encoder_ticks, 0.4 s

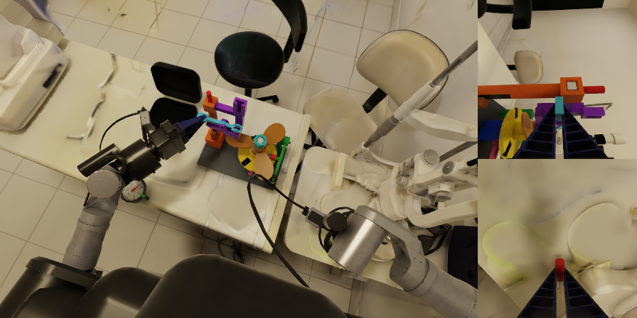R joints -45 -69 55 -132 -51 93 -94, 290 -279 31, 17 -15 -97, 96 -22 20, 12. L joints 8 23 11 -121 93 36 63, 436 190 209, 86 -51 -1, 0 -2 100, 10. Camera 163 0 786, 32 10 -94, 31 -95 0
1541,1262,2673,544,1470,3106,973,12,2142,2305,2175,677,3102,2456,2769,10

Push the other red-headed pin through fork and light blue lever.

1536,1328,2741,532,1759,3057,1003,0,2142,2305,2175,677,3102,2456,2769,0
